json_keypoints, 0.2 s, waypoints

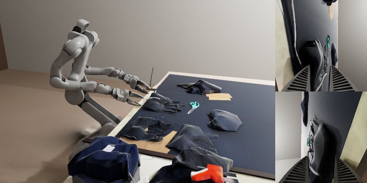R 300 -55 51, 93 14 -34, -33 -6 -94, 60. L 341 128 80, 87 -37 -33, 31 -12 94, 45. Base. Camera 499 -1949 828, -11 93 -34, 99 12 0
{"right": {"points": [188.2, -72.1, 91.5, 313.2, -52.5, 88.4, 286.3, -57.2, 13.0]}, "left": {"points": [236.8, 171.4, 120.0, 351.2, 123.7, 110.7, 331.2, 131.3, 49.8]}, "base": [0.0, 0.0, 0.000]}

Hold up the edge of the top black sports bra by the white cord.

{"right": {"points": [188.2, -72.5, 91.4, 313.3, -52.9, 88.5, 286.3, -57.6, 12.7]}, "left": {"points": [235.6, 172.3, 106.3, 350.1, 124.7, 96.4, 329.4, 132.9, 34.6]}}
